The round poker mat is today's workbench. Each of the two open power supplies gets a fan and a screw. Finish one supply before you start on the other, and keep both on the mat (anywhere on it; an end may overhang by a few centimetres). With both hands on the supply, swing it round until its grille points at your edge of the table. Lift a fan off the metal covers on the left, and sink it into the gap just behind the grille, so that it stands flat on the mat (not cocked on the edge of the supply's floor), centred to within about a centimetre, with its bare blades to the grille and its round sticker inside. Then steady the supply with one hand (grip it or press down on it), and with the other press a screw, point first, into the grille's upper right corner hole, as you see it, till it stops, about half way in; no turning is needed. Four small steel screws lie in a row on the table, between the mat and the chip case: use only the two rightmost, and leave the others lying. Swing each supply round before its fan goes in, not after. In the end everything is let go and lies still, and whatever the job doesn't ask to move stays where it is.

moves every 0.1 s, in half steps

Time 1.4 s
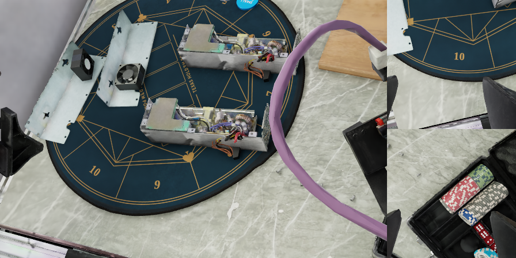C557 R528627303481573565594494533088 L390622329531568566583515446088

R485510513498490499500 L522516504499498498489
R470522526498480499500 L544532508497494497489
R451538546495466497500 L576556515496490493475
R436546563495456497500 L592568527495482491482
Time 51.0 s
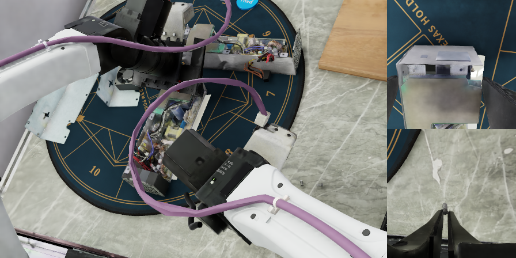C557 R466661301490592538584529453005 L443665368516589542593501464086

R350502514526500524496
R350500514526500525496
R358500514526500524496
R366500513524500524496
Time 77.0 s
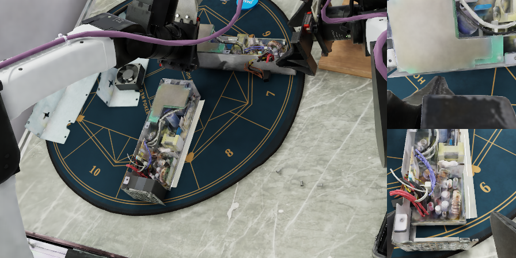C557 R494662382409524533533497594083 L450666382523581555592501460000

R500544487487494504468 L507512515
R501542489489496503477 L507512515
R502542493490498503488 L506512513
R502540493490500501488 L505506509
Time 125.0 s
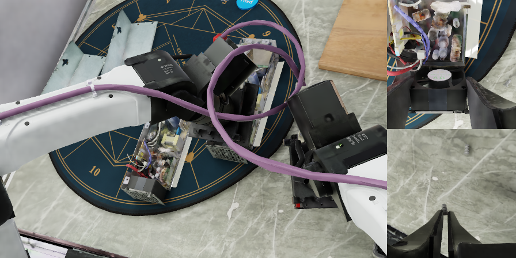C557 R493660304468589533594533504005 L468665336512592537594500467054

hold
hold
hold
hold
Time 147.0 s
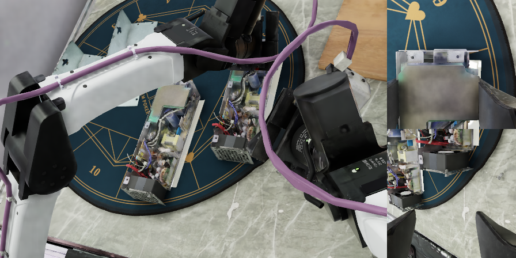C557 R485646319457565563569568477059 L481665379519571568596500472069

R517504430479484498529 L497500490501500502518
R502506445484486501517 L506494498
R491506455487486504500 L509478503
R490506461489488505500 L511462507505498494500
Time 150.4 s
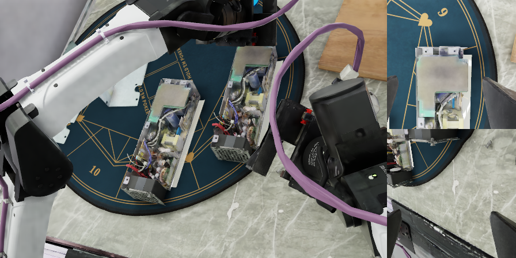C557 R487646310453570554571566475087 L480646378519571568596500473087

done
